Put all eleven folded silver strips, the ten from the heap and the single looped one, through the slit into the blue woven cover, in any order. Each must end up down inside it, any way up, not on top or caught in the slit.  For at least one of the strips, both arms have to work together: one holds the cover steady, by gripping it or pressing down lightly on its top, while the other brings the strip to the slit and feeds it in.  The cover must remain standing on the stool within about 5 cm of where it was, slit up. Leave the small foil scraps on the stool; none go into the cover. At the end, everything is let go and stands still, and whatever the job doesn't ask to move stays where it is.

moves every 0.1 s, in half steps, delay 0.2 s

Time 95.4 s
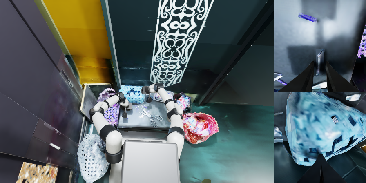C560 R507810432444577530418455464000e560744347 L475836397499600501400499509021e435733345

hold
hold
hold
hold
L498504498
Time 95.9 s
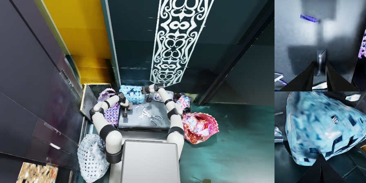C560 R507810432444577530418455464000e560744347 L475835397500600500400500510021e435733345

L498506498
L498504500502500500495
L498504500502500500495
L496502500502500500494
L498502502502500500494
L498502504502500500495
L498502502500500500495
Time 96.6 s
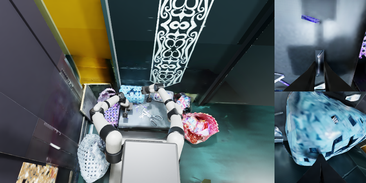C560 R507810432444577530418455464000e560744347 L476835397500600500401500510013e435733345

L500502500500500500495
L498502500500500500495
L498486500500500500507
L500470500
L500446502
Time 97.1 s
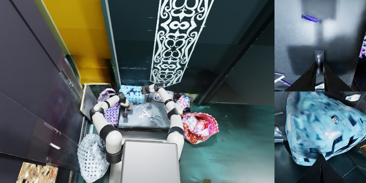C560 R507810432444577530418455464000e560744347 L476835397500600501401500510012e435733345

L496428504
L496438502
L494458500
L496482496
L498496492
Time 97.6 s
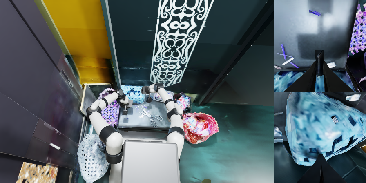C560 R507810432444577530418455464000e560744347 L476823398501600502400501509012e433726344

L498498492
L498498494
L498498496
hold
hold
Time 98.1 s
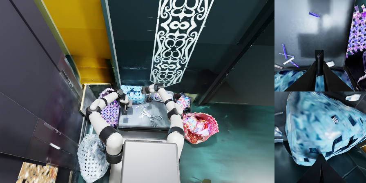C560 R507810432444577530418455464000e560744347 L476822397500600501400500510012e432724343

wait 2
L500492506506500500500
L503484510512498499500
L504464528528496498500
L502450540538496498500
L503440548544494497500
L503440550546494497500
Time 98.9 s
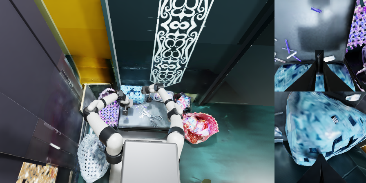C560 R507810432444577530418455464000e560744347 L477818399501599512400500509012e429721341

L505444550546496497500
L507450550546496497500
L509456550548494497500
L509462548546496497500
L509468548546496497500
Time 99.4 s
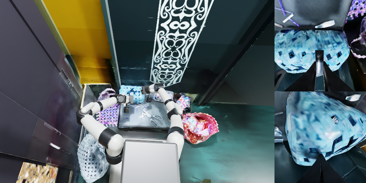C560 R507810432444577530418455464000e560744347 L478805410501588547400498505012e423715335

L507474548546494497500
L510486543544496497500
L513490545544496497500
L517496545542496498500
L515500545540496498500
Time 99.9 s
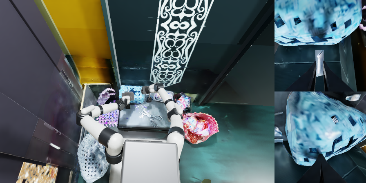C560 R507810432444577530418455464000e560744347 L480796423499558581400499500012e422719334

L512508535534498498500
L513512523528498498500
L510530507514500497500
L510544497
L506540494
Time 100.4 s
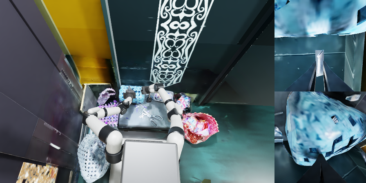C560 R507810432444577530418455464000e560744347 L482797432496532595400500496012e426731338

L508528494
L508510496
L506502500
L506496502
L504496502
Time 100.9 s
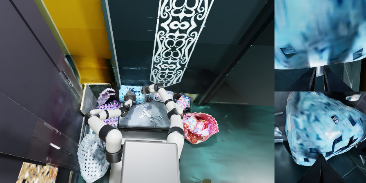C560 R507810432444577530418455464000e560744347 L482804431496532595400500496012e428737339

L504496502
L504496502
hold
hold
hold
L502498502500500500514
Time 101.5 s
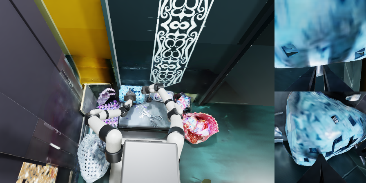C560 R507810432444577530418455464000e560744347 L483804431497531595400500497012e428737339

L502498502500500500514
L500500502500500500510
hold
hold
hold
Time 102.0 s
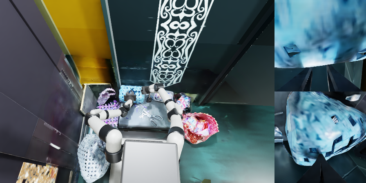C560 R507810432444577530418455464000e560744347 L483804431497531595400501497025e428737339

hold
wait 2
L495498478490500501500
L490494457482502501500
L480494431466504502493
L463496422452502503493
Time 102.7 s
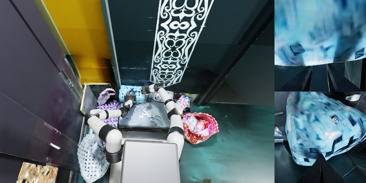C560 R507810432444577530418455464000e560744347 L484804428498535593400501498025e427735338

L462508430446504503489
L465518446446504503493
L468542468444504503493
L477554487444504501500
L483556513452504501500
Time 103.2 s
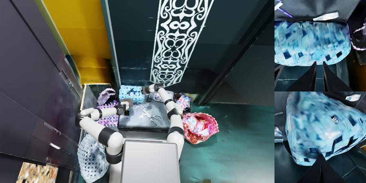C560 R507810432444577530418455464000e560744347 L477810410501574567400499502010e420721333

L497562516458504500500
L505562510474504499495
L508562500488502499495
L508548496
L502536498
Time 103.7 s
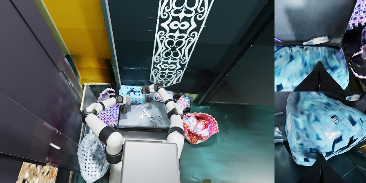C560 R507810432444577530418455464000e560744347 L473824413501592539400499504000e427725339

L502514502
L502500504
L502496504
L502496506
L502496504
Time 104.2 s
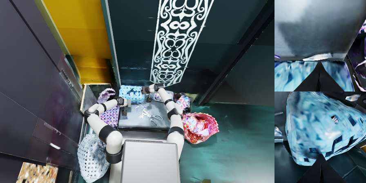C560 R507810432444577530418455464000e560744347 L473831411501593537400499505000e428730341

L500496504
hold
hold
L498506508
L499514512
L501518510
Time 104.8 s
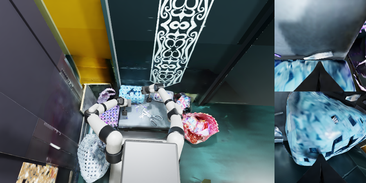C560 R507810432444577530418455464000e560744347 L473831412501593537400499505000e429730341

L504524496
L504524494
L502522496
L502514492494502500500
L501514480488502501500
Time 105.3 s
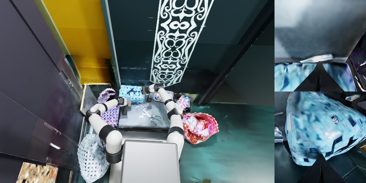C560 R507810432444577530418455464000e560744347 L473833415501592538400499505000e430732342

L500512464480500501500
L499510452472500500500
L497510442468500502500
L494510436466500504500
L494510438466500504500
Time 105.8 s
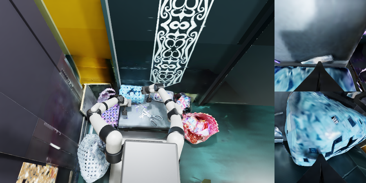C560 R507810432444577530418455464000e560744347 L474834410502596526400501506000e432732343

L495508444468500504500
L495508456478500503500
L498508468484500501500
L497498478490500501500
L497488486
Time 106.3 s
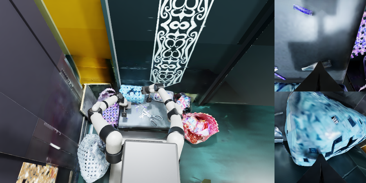C560 R507810432444577530418455464000e560744347 L473834399501600504400500505000e433731344

L497488490498488502514
L498490494498476502506
L494490494500452502506
L492486492498434502500
L491482490498424500507
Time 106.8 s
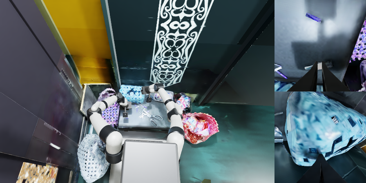C560 R507810432444577530418455464000e560744347 L474832397501600501400501492006e432729343

L490480495498420502507
L489482491496420502510
L491486490496420500507
L494490492498420500509
L496492492496418500506
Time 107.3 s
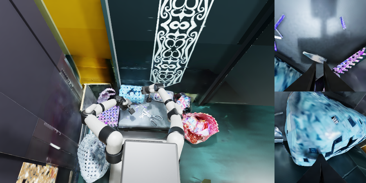C560 R507810432444577530418455464000e560744347 L474826397501600501429501429015e425727338

L501498490496420500509
L504496498498420500506
L508500498498428498508
L516504493498438496505
L510522495498460498500
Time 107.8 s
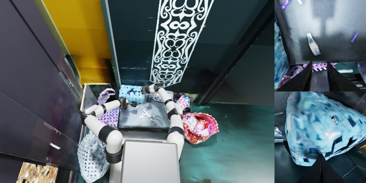C560 R507810432444577530418455464000e560744347 L470824397498600500496500400027e424730338

L510536497498480498500
L508540496496492498500
L500534494
L502518496
L502508498
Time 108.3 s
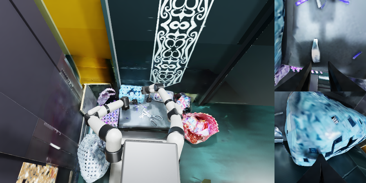C560 R507810432444577530418455464000e560744347 L472829398499600499522500402030e427738340

hold
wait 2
L504504504503500488500
L507506510507500476500
L498510502503500474500
L494514496503500474500
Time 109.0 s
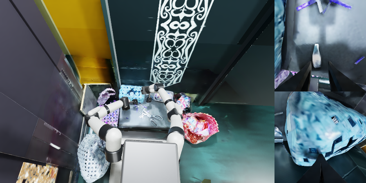C560 R507810432444577530418455464000e560744347 L474830399506600502521501402030e427740339

L502510498504500472500
L500510498503500476500
L498514494499500486500
L500514494500500492500
L502512498
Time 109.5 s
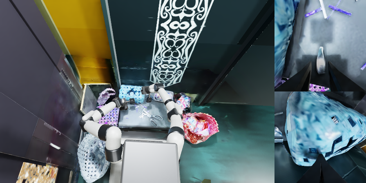C560 R507810432444577530418455464000e560744347 L474832401527596506521500402030e420743333

L500510500
L500508498
L502506498
L504508498
L502510500
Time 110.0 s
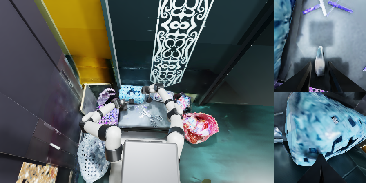C560 R507810432444577530418455464000e560744347 L474834400529595506521500402030e419744332

L502510500
L502510500
L500500500
L500500500
hold
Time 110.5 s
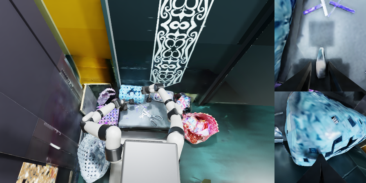C560 R507810432444577530418455464000e560744347 L474835401529595506521500402030e419745332

hold
L500502500
L500504500
L500504500500500500495
L500504498500500500495
L502504496498500500494
L500504496498500500494
L500504496498500500494
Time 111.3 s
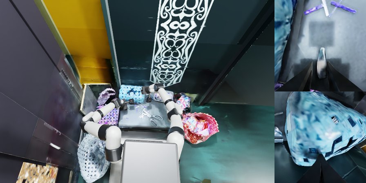C560 R507810432444577530418455464000e560744347 L474835401530595506521500402025e420745332

L500504496500500500494
L500504496500500500494
L500504496500500500494
L500504498500500500495
L500504498500500500495
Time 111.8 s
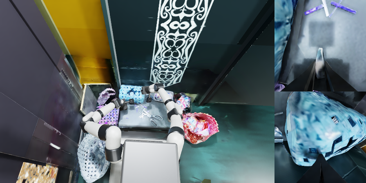C560 R507810432444577530418455464000e560744347 L474835401530595506521500402017e420745332

L500488492500500500507
L499474488
L502446492
L494428498
L494436502
